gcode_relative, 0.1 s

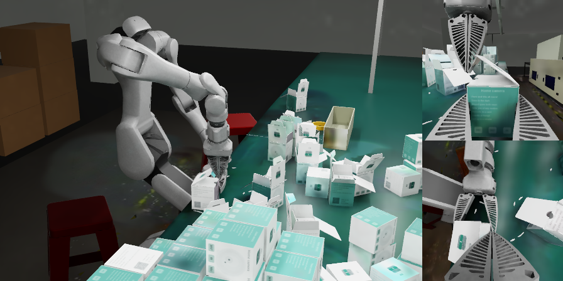R 385 -121 128, -7 30 -95, 98 21 0, 0. L 334 -115 60, 13 -99 -7, -99 -13 0, 98. Camera 909 -1670 861, -32 88 -34, 94 34 0

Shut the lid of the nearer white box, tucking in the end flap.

T1 G91 G1 X-1.3 Y0.1 Z0.3
T2 G91 G1 X0.0 Y0.0 Z0.0 A0.0 B0.0 C0.0 S94.7
